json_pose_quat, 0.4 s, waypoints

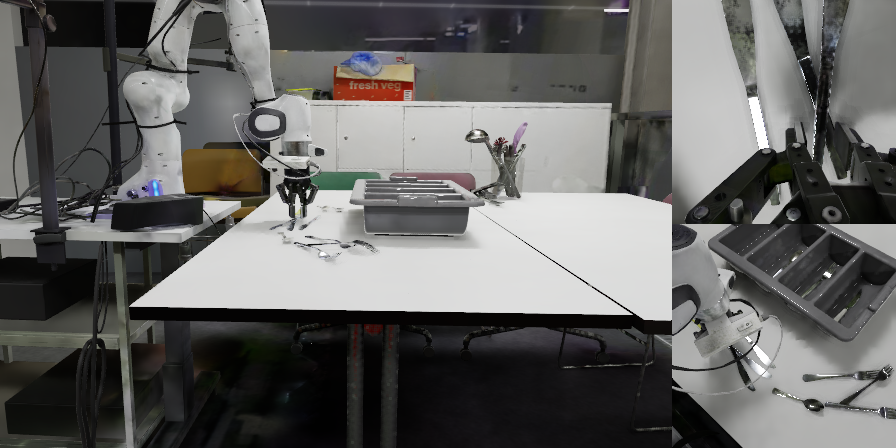R 402 1 20, 1 -1 -100, -95 31 -1, 29. Camera 607 -1456 266, -6 98 -18, 100 6 0
{"arm": {"position": [0.402, 0.001, 0.020], "rotation": [0.002, -0.587, 0.809, -0.005], "gripper": 0.029}}

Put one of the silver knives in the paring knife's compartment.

{"arm": {"position": [0.398, 0.001, 0.020], "rotation": [0.000, -0.588, 0.809, -0.002]}}
